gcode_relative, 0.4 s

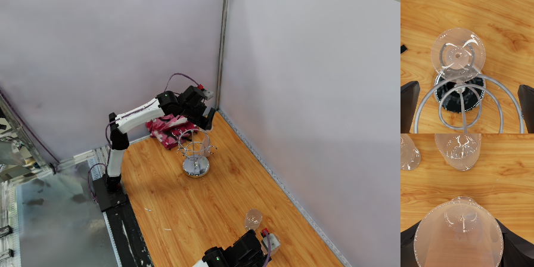R 382 -298 205, 77 3 -63, 0 -100 -5, 55. L 478 263 314, 72 16 -68, 31 -95 10, 91. Camera 88 -442 1174, 31 57 -76, 88 -47 0

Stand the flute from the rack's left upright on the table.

T1 G91 G1 X0.1 Y-0.2 Z-11.5 A0.1 B0.1 C0.2 S14.3
T2 G91 G1 X0.2 Y-0.2 Z1.0 A0.0 B-0.3 C-0.3 S92.6
